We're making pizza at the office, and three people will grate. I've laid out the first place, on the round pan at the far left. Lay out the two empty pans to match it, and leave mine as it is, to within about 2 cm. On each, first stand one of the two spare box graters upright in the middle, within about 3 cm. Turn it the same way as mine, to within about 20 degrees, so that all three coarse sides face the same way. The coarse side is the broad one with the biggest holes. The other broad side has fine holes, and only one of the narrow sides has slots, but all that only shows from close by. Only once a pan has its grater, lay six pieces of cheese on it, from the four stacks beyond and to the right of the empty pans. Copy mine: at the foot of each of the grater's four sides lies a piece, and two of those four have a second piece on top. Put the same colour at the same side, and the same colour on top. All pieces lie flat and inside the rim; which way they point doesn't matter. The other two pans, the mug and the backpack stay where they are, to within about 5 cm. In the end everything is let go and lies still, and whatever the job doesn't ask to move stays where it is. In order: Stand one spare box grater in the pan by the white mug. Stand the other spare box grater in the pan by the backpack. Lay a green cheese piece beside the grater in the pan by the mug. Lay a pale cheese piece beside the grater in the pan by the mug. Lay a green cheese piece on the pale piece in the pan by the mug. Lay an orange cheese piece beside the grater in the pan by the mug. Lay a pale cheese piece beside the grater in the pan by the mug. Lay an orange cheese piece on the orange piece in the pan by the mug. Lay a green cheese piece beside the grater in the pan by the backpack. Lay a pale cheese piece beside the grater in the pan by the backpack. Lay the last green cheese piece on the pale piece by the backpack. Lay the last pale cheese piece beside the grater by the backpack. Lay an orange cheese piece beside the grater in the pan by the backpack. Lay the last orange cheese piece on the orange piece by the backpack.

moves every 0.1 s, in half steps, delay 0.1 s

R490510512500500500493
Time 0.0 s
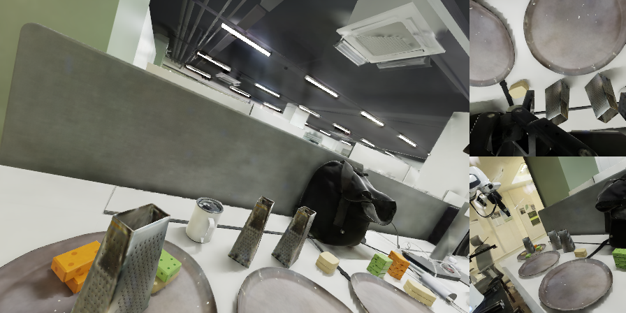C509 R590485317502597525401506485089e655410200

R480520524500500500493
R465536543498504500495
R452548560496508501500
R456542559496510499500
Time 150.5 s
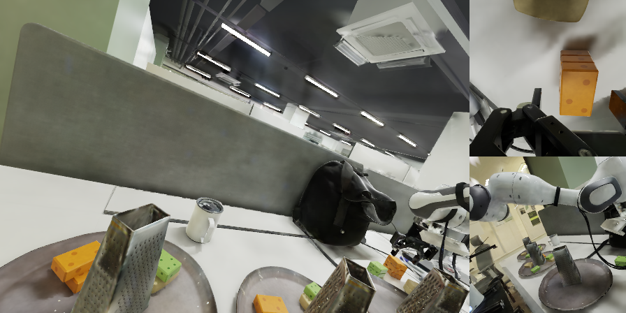C509 R716569429510598515404505526075e671473310

R490490500498496513500
R494492501500496510500
R496496501500496508500
hold
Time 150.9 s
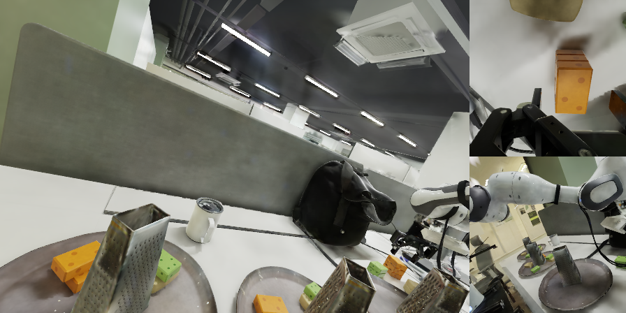C509 R715568430506599515403502525075e672474310

R496502501
R496504501
R498502498
R500500498
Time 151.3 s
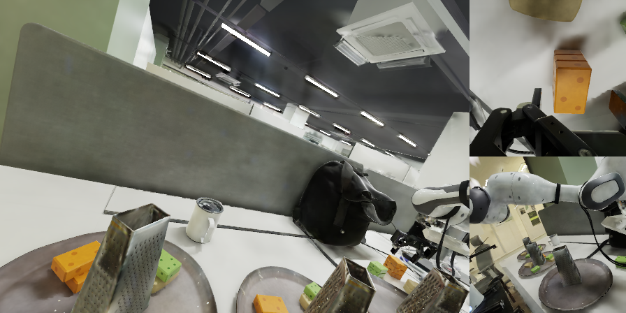C509 R715568430503599515403499524075e673475310

hold
hold
R500512498500502498491
R500522498500502498491
R500530498500502498493
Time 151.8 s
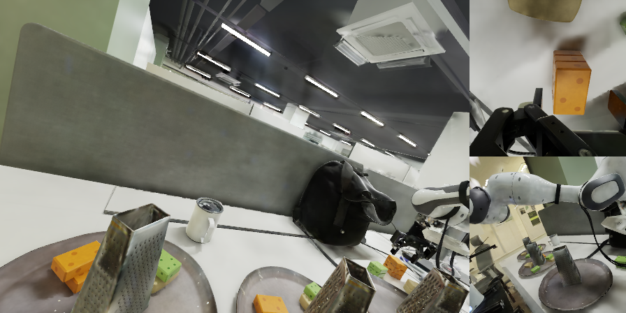C509 R715569430503599515403499524069e673476310

R502528500
R503526504
R503522507
R504520509
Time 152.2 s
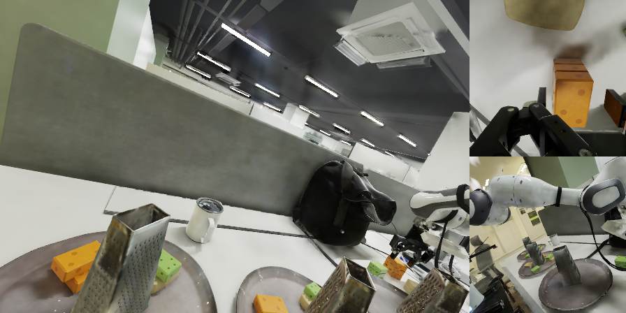C509 R714572428503599513403499524066e673477310

R506520509
R506522511506502497500
R506520511506502497500
R506514511506502497500
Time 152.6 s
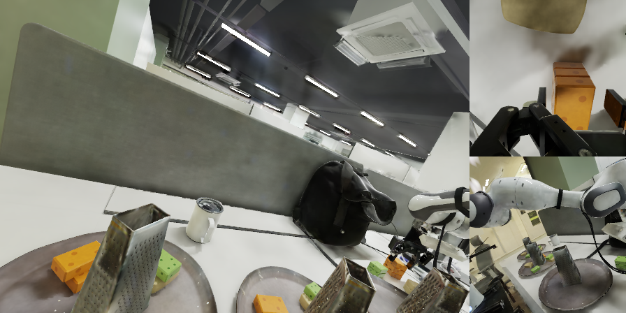C509 R714575428503599513403500524066e673479311

R506508511506502497500
R506504511506502497500
R506502511506502497500
R506502511506502497500
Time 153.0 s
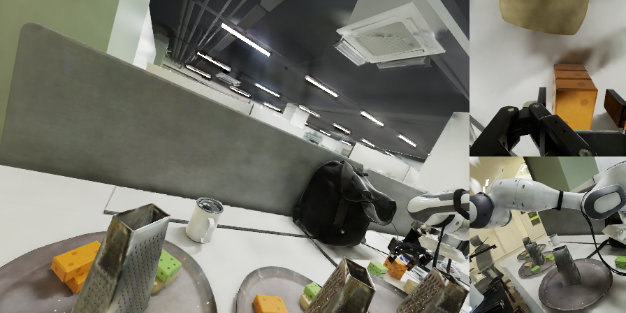C509 R714577428503599513403500524066e673480311

R506502509
R503502506
hold
hold
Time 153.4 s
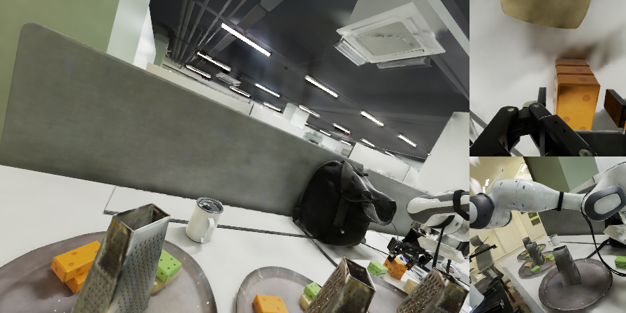C509 R715577429504599515403500524066e673481311

hold
hold
R500500498500502500460
R500500498500502500460
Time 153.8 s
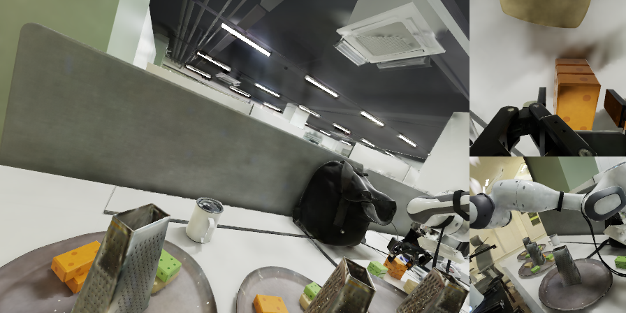C509 R715577430504599515403500524064e673481311

R500500498498500500460
R500500498498500500460
R500502498498500500460
R500502498498500500460
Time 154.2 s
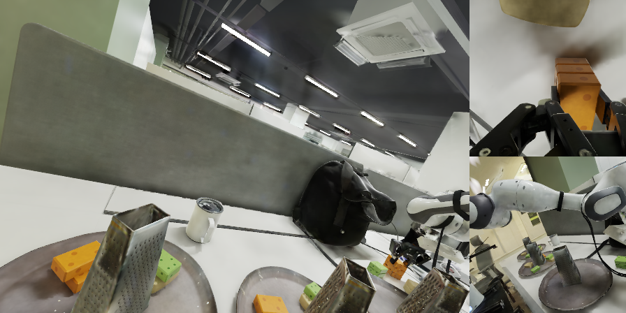C509 R715577430504599516403500525041e673481311

R500488498498500500460
R500476498498500500460
R499446496
R499420494
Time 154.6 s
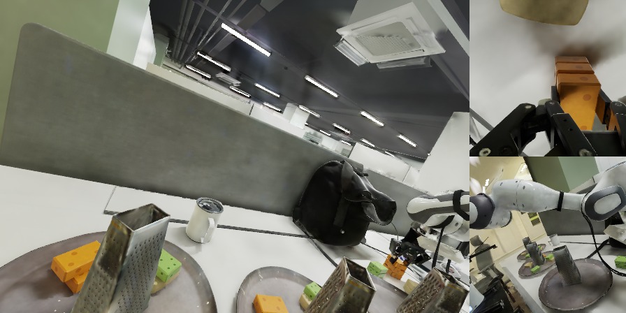C509 R715576430504599516403500525041e673481311

R498426490
R497442484
R498466480494500501490
R498486476492500501490
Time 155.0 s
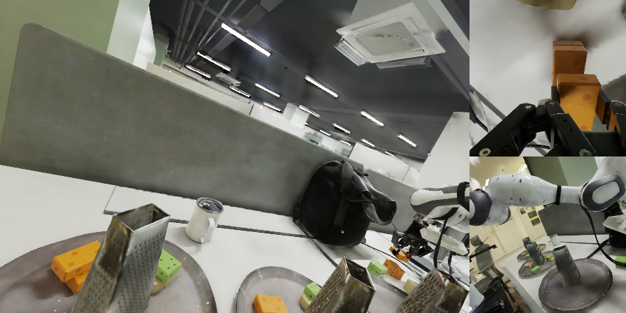C509 R715568432504598518403500525041e673477310

R498496476494500501490
R498500480
R499502486
R499502492
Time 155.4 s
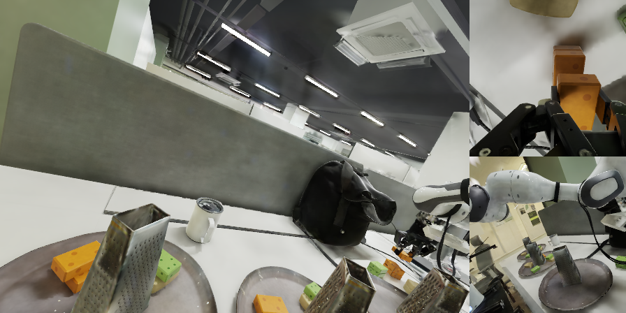C509 R715566430504599516403499525041e672474310

hold
hold
R501500506
R503500507
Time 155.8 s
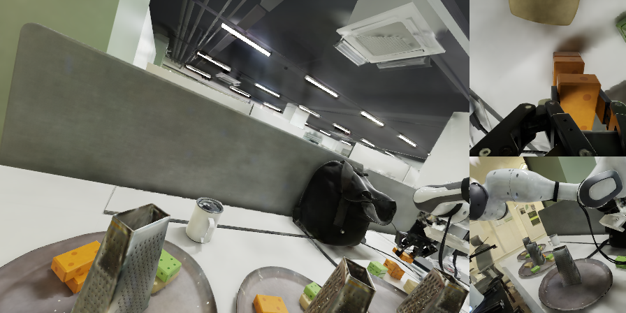C509 R715566428503599514403500525041e672472310

R503500507
R503500507
R503502507
R503502506
R503502504
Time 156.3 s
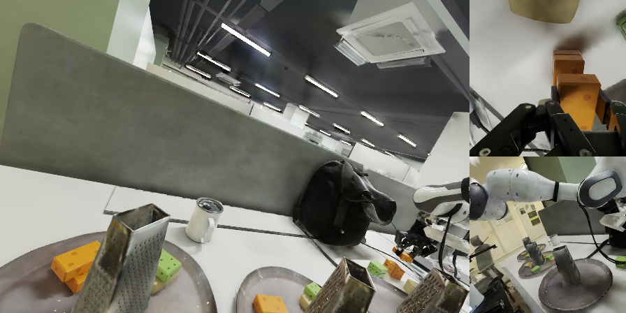C509 R715566429504599515403500525041e672472310

R503504504
R503504504
R500504502
R500504502
R500504502
R500504502
R500504502
R501502504
hold
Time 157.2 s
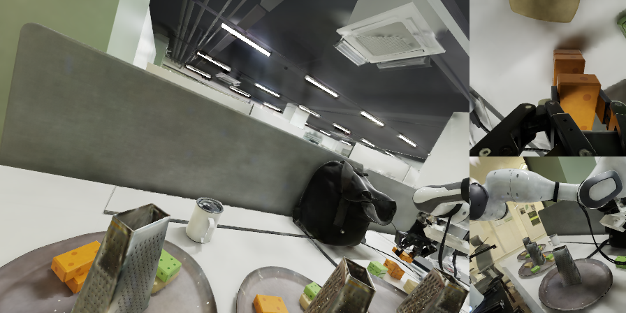C509 R715566429504599515403500525041e672472310

hold
R501498504
hold
hold
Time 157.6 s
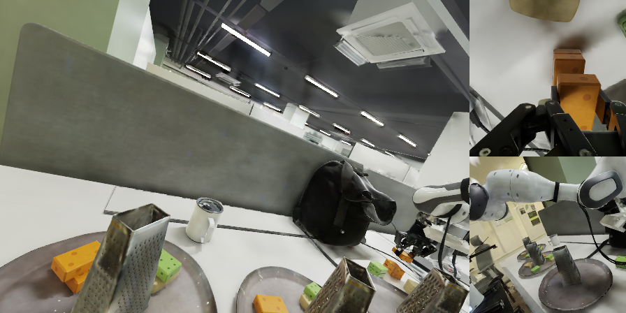C509 R715566429504599515403500525041e672472310

hold
hold
hold
hold
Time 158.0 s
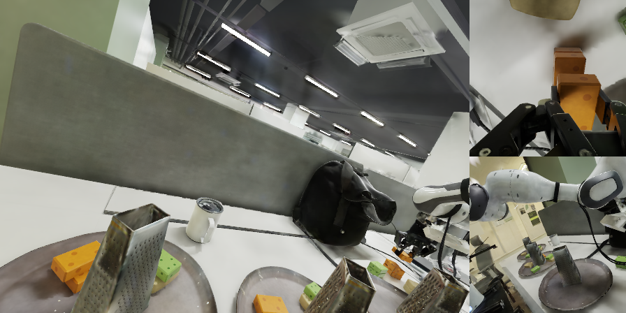C509 R715566430504599516403500525041e672473310

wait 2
R480500490
R461498479
R437500467498504500490
R416496453498506498490
R412490445496508499490
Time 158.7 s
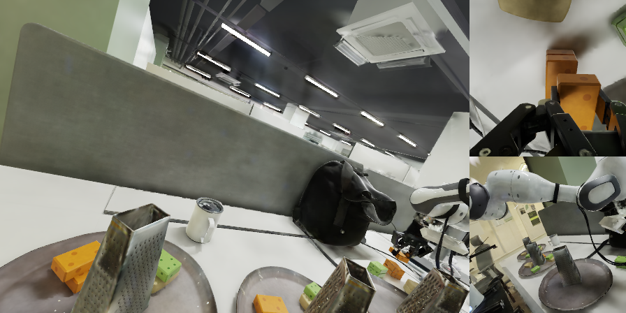C509 R712568430503599516403499524041e671472310

R407486436496514499490
R409484430496520499490
R412486423498522498490
R436486429498520498490
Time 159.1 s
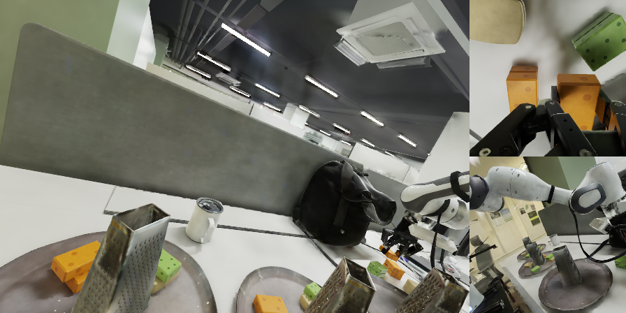C509 R697569427503599516404499526041e664461309

R435486427498520498490
R433486427498522498490
R425486427498524498490
R437486437497520496490
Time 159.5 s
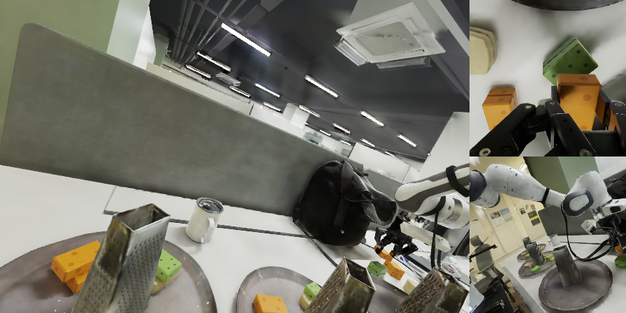C509 R685569421504599515405499532041e657454307

R435486437499522496490
R433486435499522496490
R426486432499524496490
R442484440500520498490
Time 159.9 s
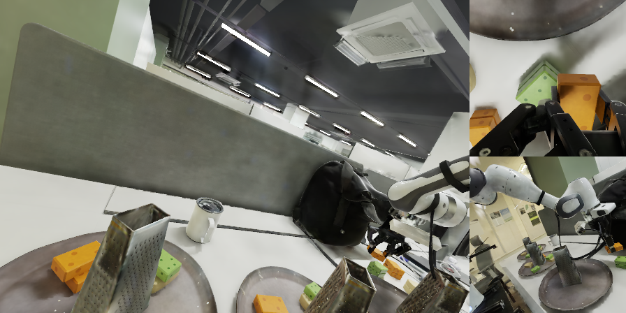C509 R675570417505599515407499537041e651449306

R440484440500520498490
R440482438500522498490
R431484436500524498490
R445484443501522496490
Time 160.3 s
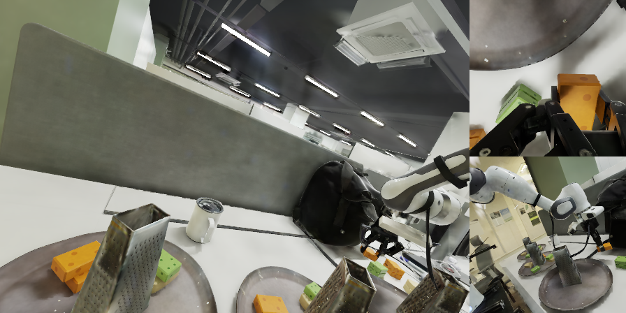C509 R662570412506599513410499544041e644445303

R440482442501522496490
R440482440501522496490
R433482437502524498490
R449482445502520498490
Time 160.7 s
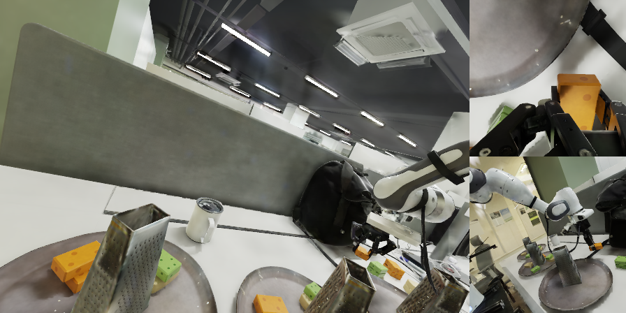C509 R650570408507599513413500550041e638442301

R445482443502520498490
R443482444502522498490
R436482441502524498490
R449482446502520498490
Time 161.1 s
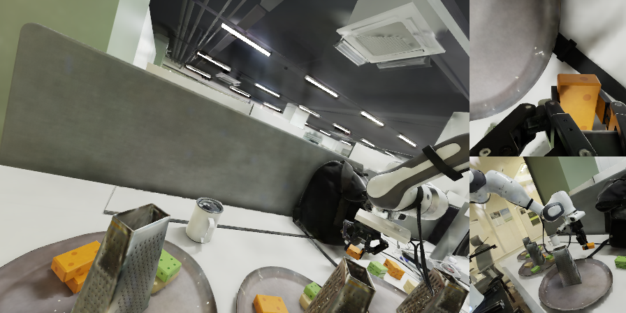C509 R641570404508599513416500555041e633440298

R447482445502520498490
R445482443502522498490
R438480440502524498490
R452482448502520498490
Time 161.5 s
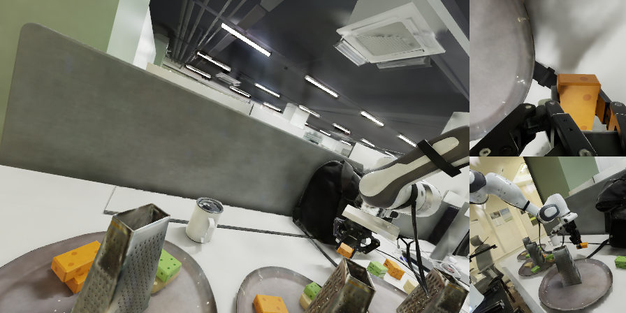C509 R628570399509599512420500560041e627438295

R449482445502522498490
R447482443502522498490
R440482440500524498490
R453482446500520498490
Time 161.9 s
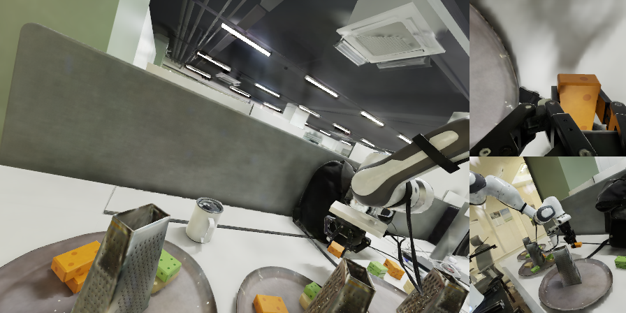C509 R616570395510599512424500565041e621437292

R452480442500522498490
R452480440500522498490
R443480433498524498490
R456480441498522498490
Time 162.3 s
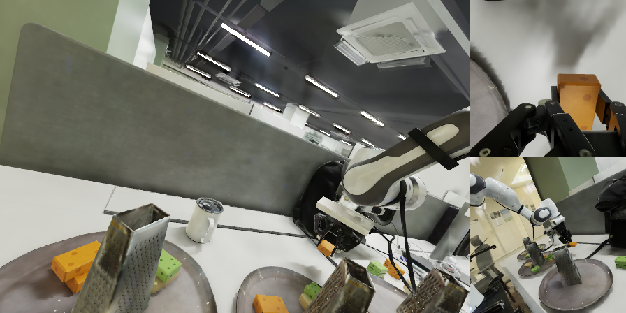C509 R605570390511599512429499570041e616436289

R456482437498522498490
R455482435498522498490
R448482430496524499490
R461482436495520497490
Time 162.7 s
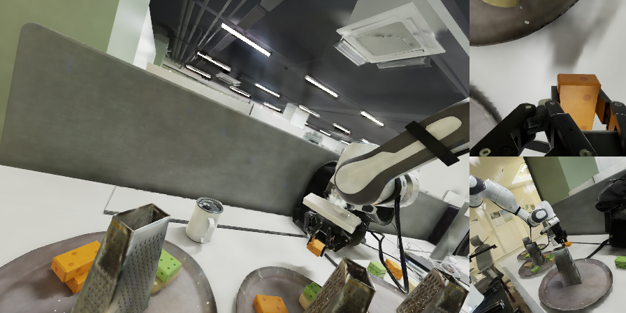C509 R594570385511599512433498574041e612436285

R459480434495518497490
R457482433497516496490
R450482428497516496490
R464482438497514496490
